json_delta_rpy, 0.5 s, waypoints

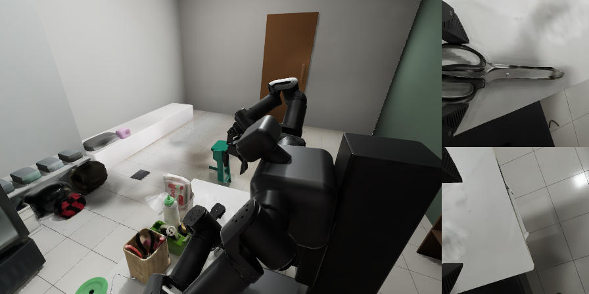R 273 -383 176, 5 7 -100, -94 35 -2, 106. L 216 -13 17, -11 -32 -94, -94 33 0, 85. Camera -25 560 836, 33 -83 -45, -93 -37 0

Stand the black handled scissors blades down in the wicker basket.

{"right": {"position": {"x": 0.0, "y": 0.0, "z": -0.1}, "rotation": {"roll": -0.1, "pitch": 0.0, "yaw": 0.0}}, "left": {"position": {"x": 41.4, "y": 53.2, "z": 116.3}, "rotation": {"roll": -2.6, "pitch": -23.3, "yaw": -19.7}, "grip": 0.50}}
